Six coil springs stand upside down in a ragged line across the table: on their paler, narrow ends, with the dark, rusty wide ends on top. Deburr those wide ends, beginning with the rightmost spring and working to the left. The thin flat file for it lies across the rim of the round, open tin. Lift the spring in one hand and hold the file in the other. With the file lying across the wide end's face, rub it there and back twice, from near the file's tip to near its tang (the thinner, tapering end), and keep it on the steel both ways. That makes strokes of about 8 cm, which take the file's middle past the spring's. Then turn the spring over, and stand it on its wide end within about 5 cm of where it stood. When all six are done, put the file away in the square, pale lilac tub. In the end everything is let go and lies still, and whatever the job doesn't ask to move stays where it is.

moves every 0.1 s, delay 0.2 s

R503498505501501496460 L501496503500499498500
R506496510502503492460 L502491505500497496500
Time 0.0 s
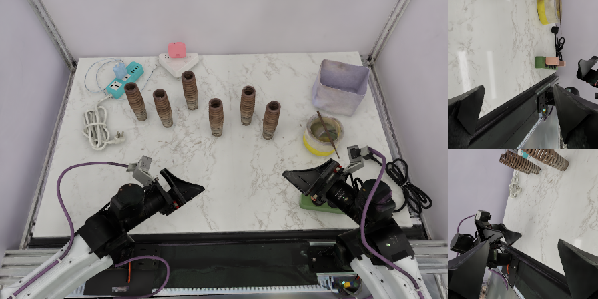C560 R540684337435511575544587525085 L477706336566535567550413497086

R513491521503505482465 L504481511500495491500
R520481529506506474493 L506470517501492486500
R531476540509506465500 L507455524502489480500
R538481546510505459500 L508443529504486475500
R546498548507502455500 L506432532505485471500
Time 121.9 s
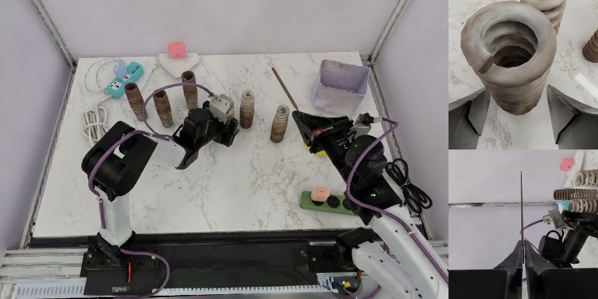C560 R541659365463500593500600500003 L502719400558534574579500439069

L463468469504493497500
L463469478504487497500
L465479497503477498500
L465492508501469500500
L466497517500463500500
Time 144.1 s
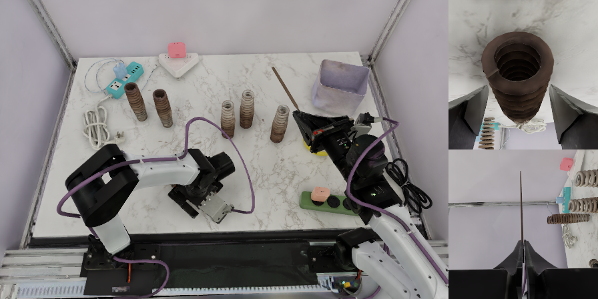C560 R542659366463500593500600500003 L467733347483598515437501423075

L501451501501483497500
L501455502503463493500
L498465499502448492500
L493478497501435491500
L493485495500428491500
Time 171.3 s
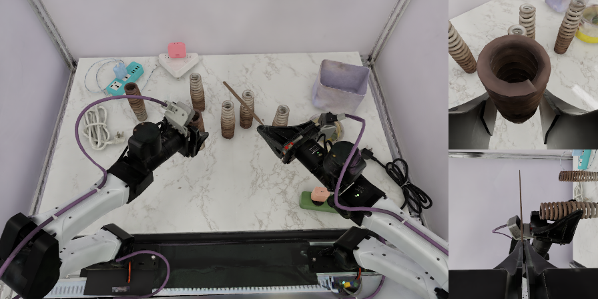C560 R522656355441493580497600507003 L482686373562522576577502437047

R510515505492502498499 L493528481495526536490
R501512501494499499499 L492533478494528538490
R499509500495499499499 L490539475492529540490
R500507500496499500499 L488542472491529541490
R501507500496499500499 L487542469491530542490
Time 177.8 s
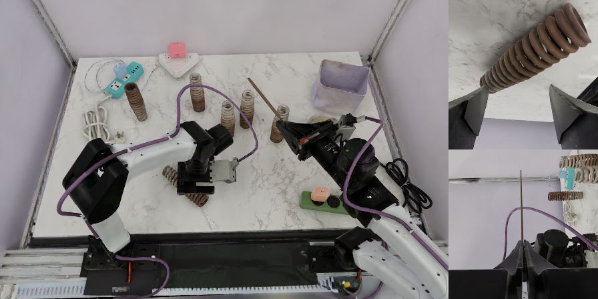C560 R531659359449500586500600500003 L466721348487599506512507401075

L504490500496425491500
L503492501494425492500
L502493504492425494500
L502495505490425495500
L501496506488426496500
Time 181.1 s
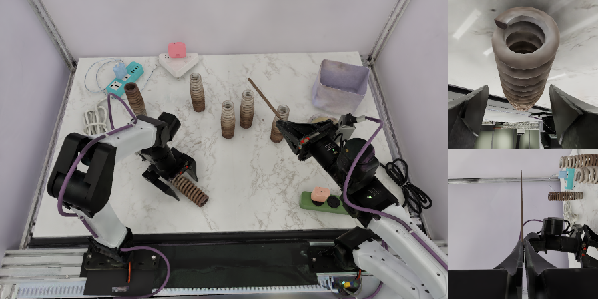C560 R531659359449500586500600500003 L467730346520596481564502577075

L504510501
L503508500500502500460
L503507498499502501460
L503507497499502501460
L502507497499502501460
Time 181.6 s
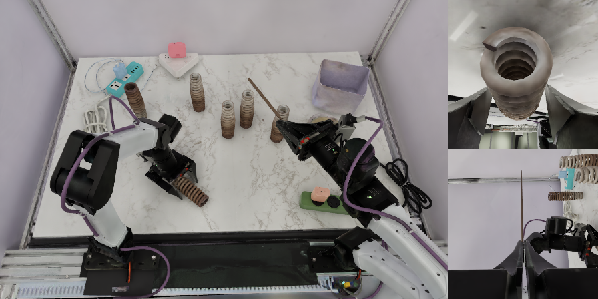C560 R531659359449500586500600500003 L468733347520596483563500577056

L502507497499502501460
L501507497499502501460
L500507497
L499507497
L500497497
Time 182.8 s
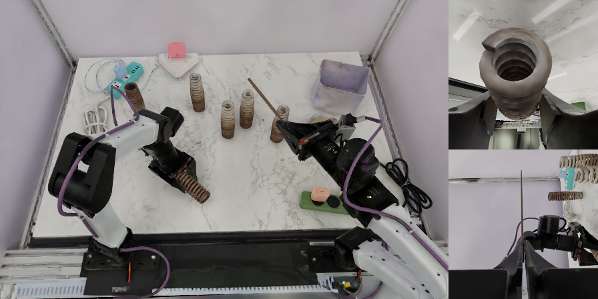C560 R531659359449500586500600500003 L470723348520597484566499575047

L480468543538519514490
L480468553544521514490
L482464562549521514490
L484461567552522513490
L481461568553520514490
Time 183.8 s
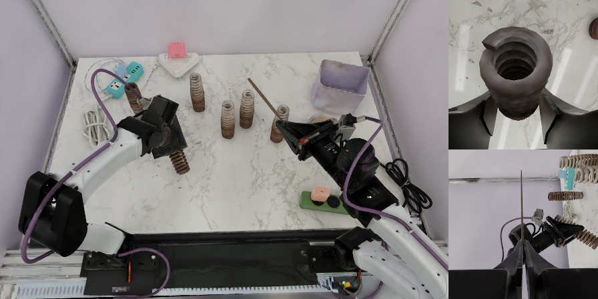C560 R531659359449500586500600500003 L460710373504584554595480524047

L481427577561517513490
L486423576561517512490
L493425576555515509490
L498429576549513507490
L504440575540509504490
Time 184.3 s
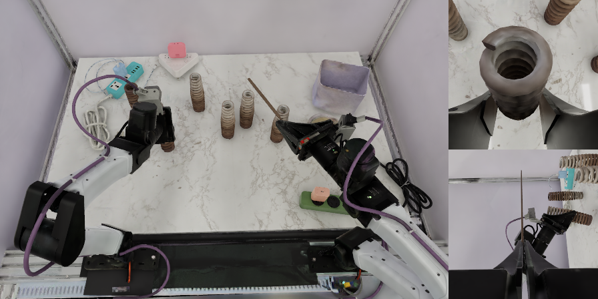C560 R531659359449500586500600500003 L451706391509554584599490495047

L507446571533506502490
L508446565530503499490
L507441561530501497490
L503443549529500496490
L499449539527499496490
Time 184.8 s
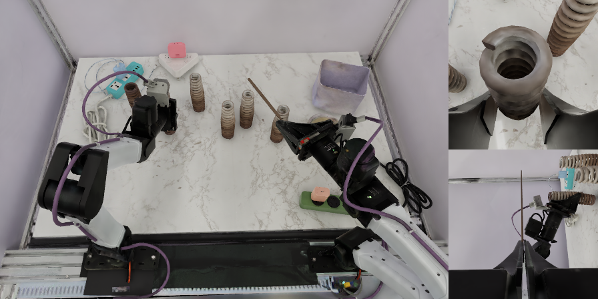C560 R531659359449500586500600500003 L453712408516543589599499483047

L497456532526498496490
L497460530525498496490
L496465526523498497490
L495472520519498498490
L493475514515498499490
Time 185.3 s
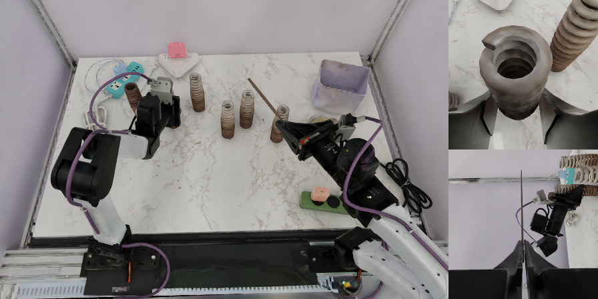C560 R531659359449500586500600500003 L455715414517535592598499482047

L493478511512498499490
L492484508508498500490
L492490506505498501490
L492496504503498501490
L491503501500498502490
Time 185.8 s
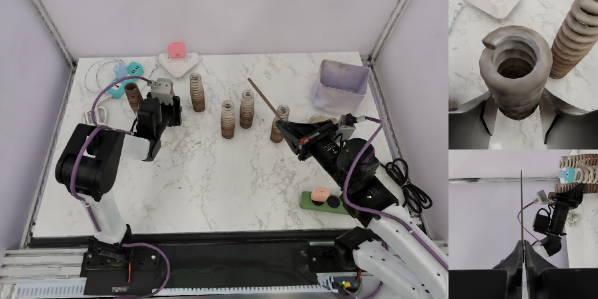C560 R531659359449500586500600500003 L455715416517531594598499482047

L491502502
L491502502
L491502502500498502529
L491502502500498502529
L491502502500498502528
L491497503
L492492504504499501500
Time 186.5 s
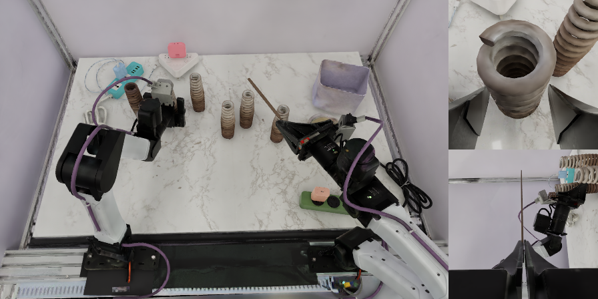C560 R531659359449500586500600500003 L455717415517533593598499482074

L494491504504499500500
L497491503504499500500
L499488495504500499500
L499486486504500499500
L492481469503500499500
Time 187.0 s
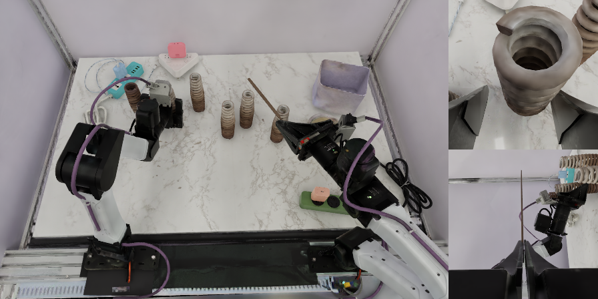C560 R531659359449500586500600500003 L452718415515533593599500484075

L487471458505501499500
L473464460507502498500
L460466465507504498500
L448476473505506499500
L445484473502509499500
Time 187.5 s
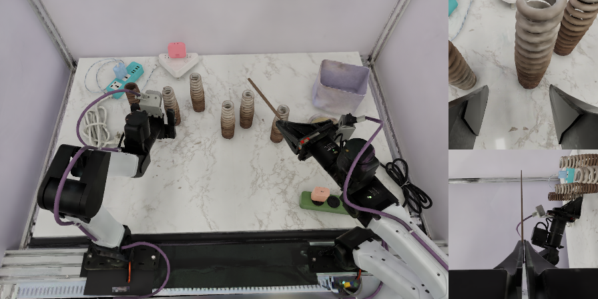C560 R531659359449500586500600500003 L446711403515529595599500484075

L452489477501512499500
L460490479501514499500
L484497494501515498500
L504502508500514498500
L516502512500512498500
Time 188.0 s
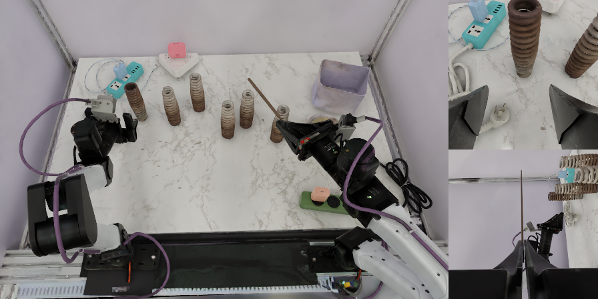C560 R531659359449500586500600500003 L418703395514522596599501486075

L514495513501509499500
L509486510504506500500
L507483509505504501500
L506485508504504501500
L506486508504504501500
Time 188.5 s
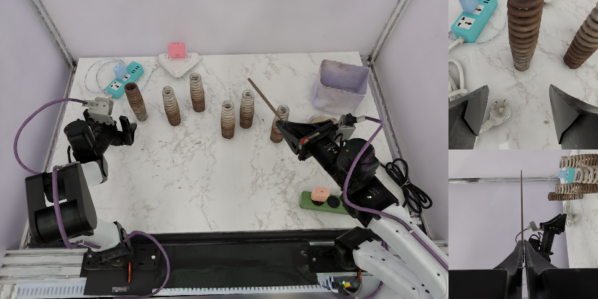C560 R531659359449500586500600500003 L419708395521526594598498478075

L505487507504503500500
L504492504
L503498501
hold
hold
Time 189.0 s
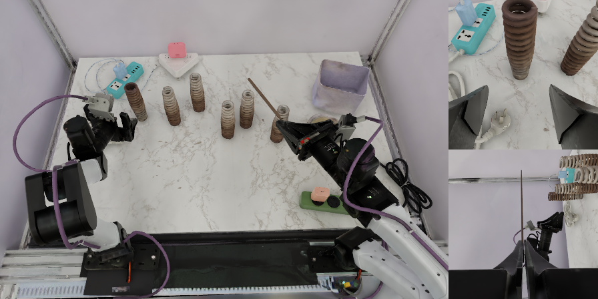C560 R531659359449500586500600500003 L420704397524522594597500475075

hold
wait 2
L501504505
L503507511
L506513524
L507517535
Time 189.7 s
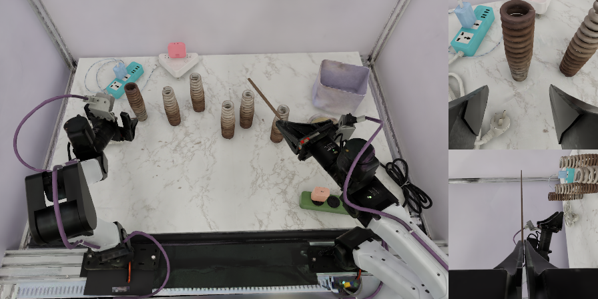C560 R531659359449500586500600500003 L421704398525522594597500474075

L506515541
L504512541501496501500
L502505538502495501500
L501502536502495501500
L499502528502495501500
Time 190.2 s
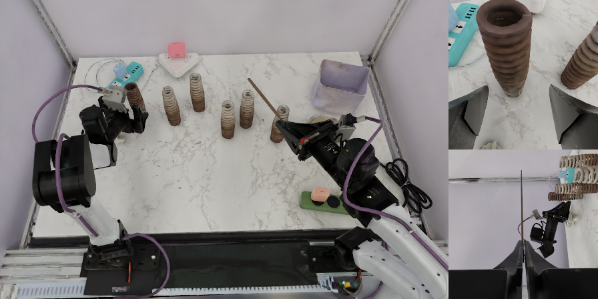C560 R531659359449500586500600500003 L426711410528524593596498471075

L498504521501496501500
L496504511500496500500
L495502506500496500500
L495500504500496500500
L495500503500497500500
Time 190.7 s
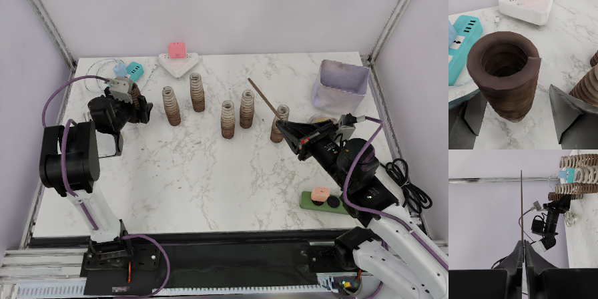C560 R531659359449500586500600500003 L428712419528522593596499472075

L495501502
L495501502
L496502502
L496501501
L497501501
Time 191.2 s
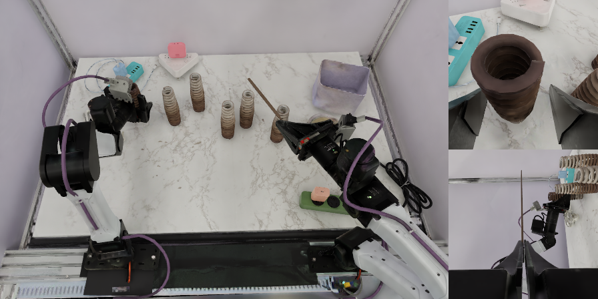C560 R531659359449500586500600500003 L428712419526522594596499473075

hold
hold
hold
L501500500500500500460
L501500500500500500460
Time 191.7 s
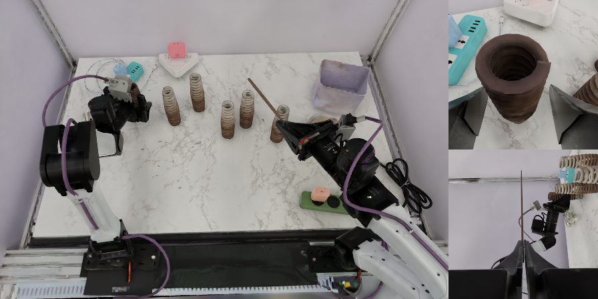C560 R531659359449500586500600500003 L427712420525522594597499474075

L500500500500500500460
L500500500500500500460
L500500500500500500460
L501500500500500500460
L500500500
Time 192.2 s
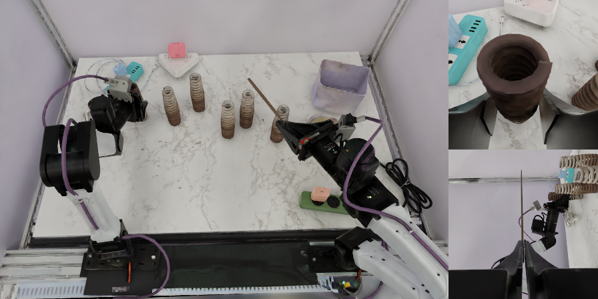C560 R531659359449500586500600500003 L427712420525522594597499475047

hold
L500491501502500501490
L500482503504500501490
L499464504506500501490
L499448506508500501490
L499432499510500502490
L498416493514501502490
L499417474514502502490
L501426458513503502490
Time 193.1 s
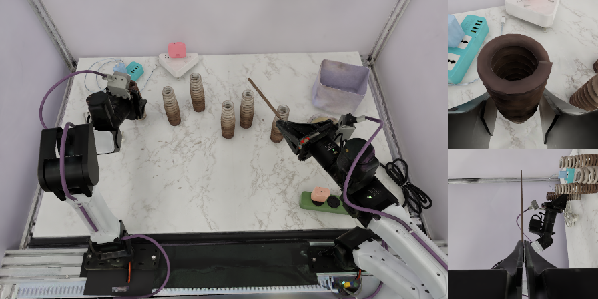C560 R531659359449500586500600500003 L427710420524525594597499475047

L518447449509506502490
L534469445504510501490
L553487450500514501490
L566497454498517500490
L571500454498517500490
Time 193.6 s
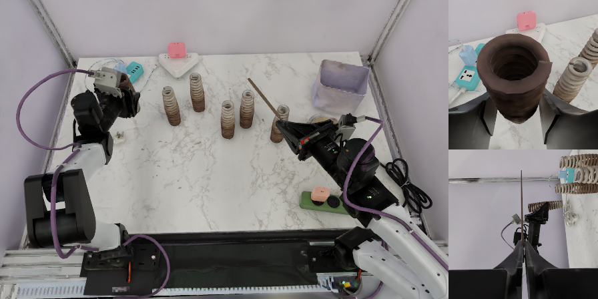C560 R531659359449500586500600500003 L430686406526514595596503473047

L567499456499515500490
L562497457499513500490
L560495459500512500490
L558495460499511500490
L557497460499511500490
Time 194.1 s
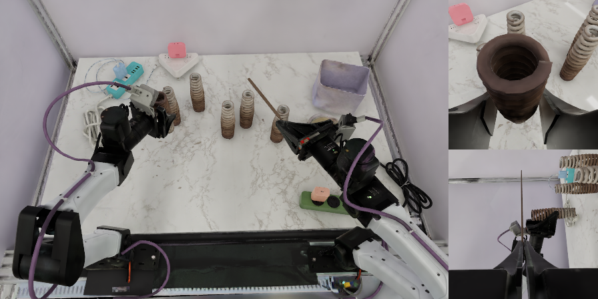C560 R531659359449500586500600500003 L460687389549520585586501450047

L545500466499508500490
L533500473499505500490
R494500499500498500498 L515497486
R487501499500495500498 L502494496503498499490
R470501497500488500498 L496490501504497498490
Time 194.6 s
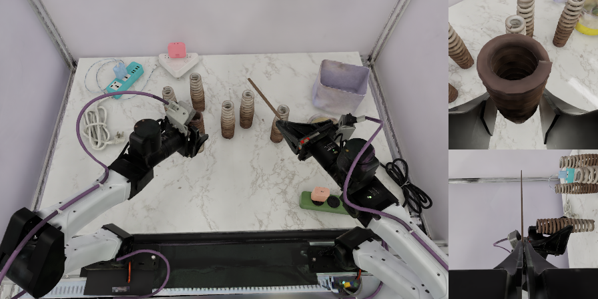C560 R531659359449500586500600500003 L482689375563525573576499435047

R456499495501481501498 L496488502505498498490
R445498491502477501498 L498488501505499497490
R443491488504476503498 L498487501505499497490
R450486482505480504498 L499487500505499497490
R457480478507484505498 L499489501505499497490
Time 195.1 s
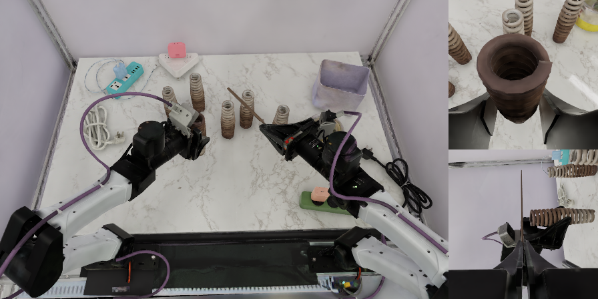C560 R522664360439506579503600495003 L483691373562528574577499436047

R467482476507490505498 L500492501504500498490
R473487476506494504498 L501496501
R481490481504498503498
R487494487503502502498
R494497495502503501498
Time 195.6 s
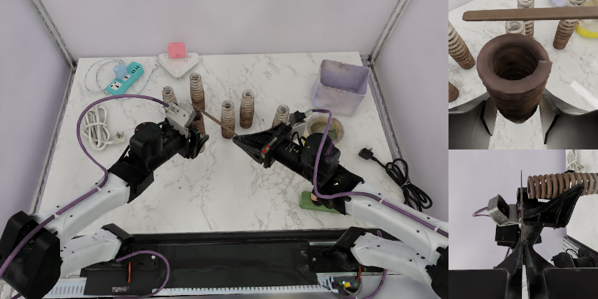C560 R504664350422503563502600497003 L482688373562523575577500437047

R498498500502504501498
R501499502502503501498 L500502500
R501499502502502501498 L500502500
L500502500
L500502500
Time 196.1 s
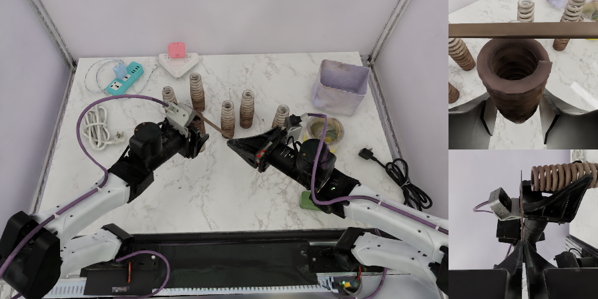C560 R502663348423501564500600499003 L482687374562522575577500437047

R499502500
R499504499
R499505499
R500505499
R500503500
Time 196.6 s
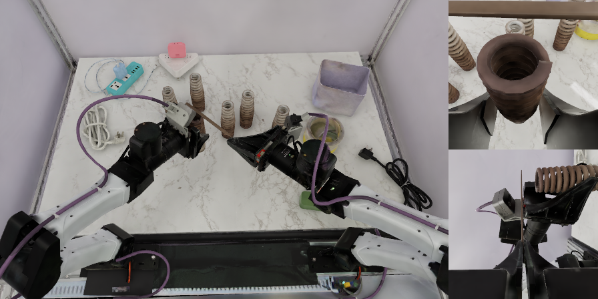C560 R502662348424499565499600501003 L482687374562522575577500437047

hold
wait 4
R500505498
R500510496499500499498
R500522496497500497498
R500529497496500495498
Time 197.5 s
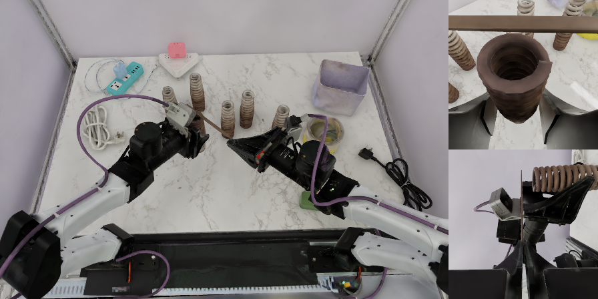C560 R502664348424500565500600500003 L482687374562522575577500437047

R501535499494501492498
R502542499492501489499
R502543499491501488499 L500497501
R502544499490501487499 L500494501
R499540502491500488499 L501491502503500498490
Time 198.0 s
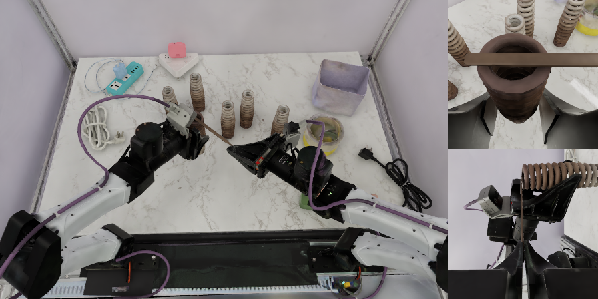C560 R502669347424502564502600499003 L482689373561525575577500437047

R497539504491500488499 L501490502503500498490
R488537512492500489499 L501490502503500498490
R481533519492500489499 L501491502503500498490
R472530527492500490498 L502490502503500498490
R467526531493500491498 L502490501503500498490
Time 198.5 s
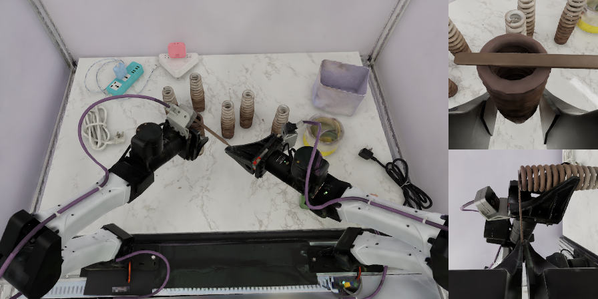C560 R500671348424503564502600499003 L482690373561526575578500437047

R468526530493500491498 L503490501503501498490
R472527528493500491498 L503490501503501498490
R479527521493500491498 L503490501503501498490
R485528517493500491498 L503491500503501498490
R497531507492500490498 L503492500502501498490
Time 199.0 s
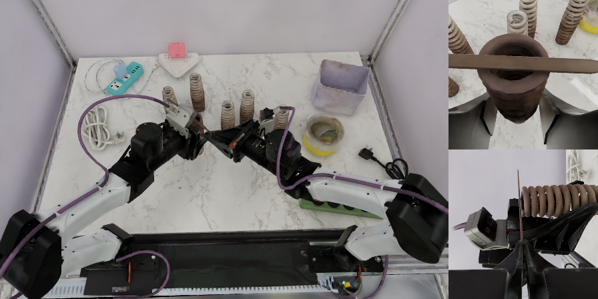C560 R487671360423503564502600499003 L481690373560526575578500438047

R505535500491500489498 L502493500
R517537489490500488498 L501494500
R526539481490500487498 L501494500
R536541472489500487498 L501495501
R539543468489500486498 L499496502
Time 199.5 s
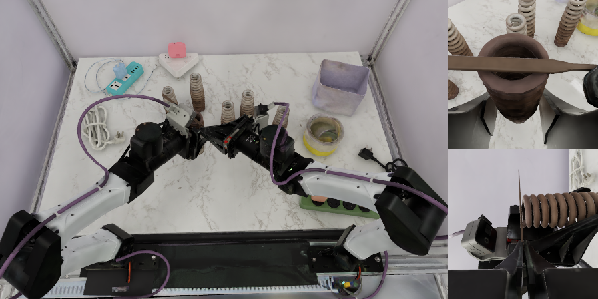C560 R485670361423501564501600500003 L482689373562525575577500436047

R538546468488500485498 L498498502
R535547470488500484498 L498500502
R527548477488500484498 L498500502
R521549484487500484498 L499502501
R508546494488500486498 L499502501
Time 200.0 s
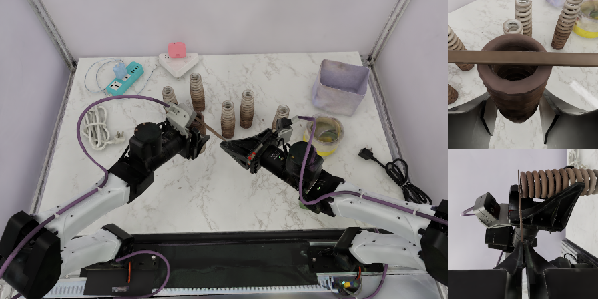C560 R499669350424501564501600500003 L483687373563522574576501435047

R500542501489500487498 L498503501
R489541511489500488498 L499502501
R481539519490500488498 L499502500
R472534527491500489498
R467531530492500490498 L503500499
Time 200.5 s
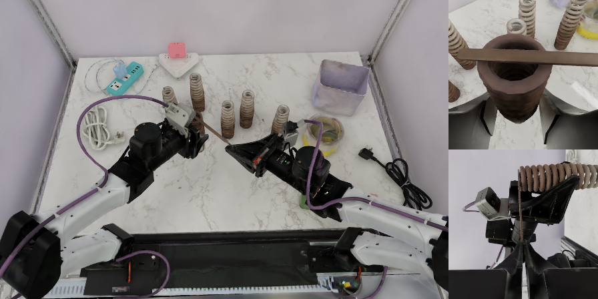C560 R500669349424501565501600500003 L482688374561523576578500438047

R468531529492500490498 L503498499
R471530528492500490498 L504496499
R479530522492500490498 L504496499502503499490
R485531517492500490498 L504496500502502499490
R497535506491500489498 L503497500
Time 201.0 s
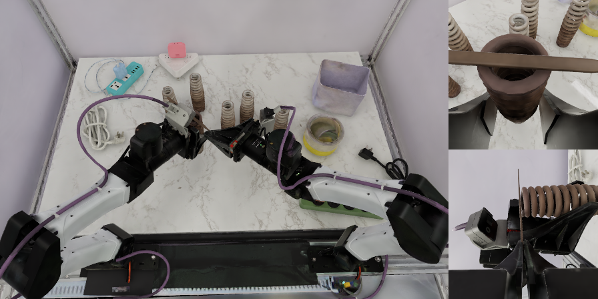C560 R487670360424501564501600500003 L481689374560525576579500438047

R505538499491500488498 L502498500
R516540489490500487498 L502498500
R526542481489500487498 L502498500
R535544472489500486498
R539546468488500485498 L497500503
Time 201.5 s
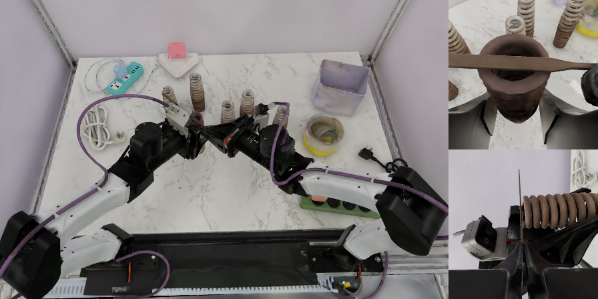C560 R485669361423500564501600500003 L482688373562524575577499436047

R537548469488500484498 L495502504500497501490
R535550470487500484498 L495504503499497501490
R527551477487500483498 L496505502498497501490
R521552483487500483498 L496506502498497501490
R511544492489500486498 L496506501497498501490
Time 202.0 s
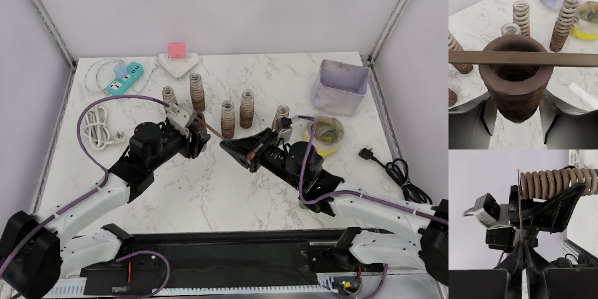C560 R498668350424500564500600501003 L484686373564521574576501435047

R505536497491500489498 L497507500497498501490
R502515499494500494498 L497506500
R501495500497500498498 L498506499
R507484502498502500498 L498506499
R513474504499504501498 L499506499
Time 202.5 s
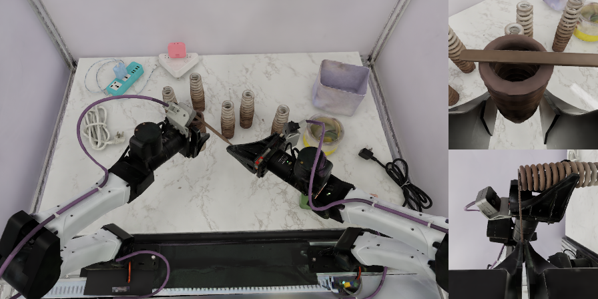C560 R501668347424500564501600501003 L483686374562521576577500436047

R530475510500509501498 L499506498
R544478516500513502498 L500508497498501502490
R559484522499518501499 L499512495497504506490
R564490523498519500499 L498514493497506509490
R553499517496515499499 L496521488496512518490
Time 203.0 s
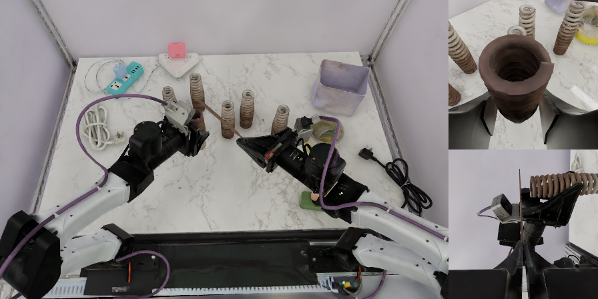C560 R510661350429497571499600503003 L483685374561520576578500437047

R540506512494511498499 L496526483496518525490
R519511504493504497499 L495531478495524532490
R506513500493500498499 L494537473494527536490
R501509498495498499499 L493543470493529540490
R500505498496498500499 L492549467491531541490
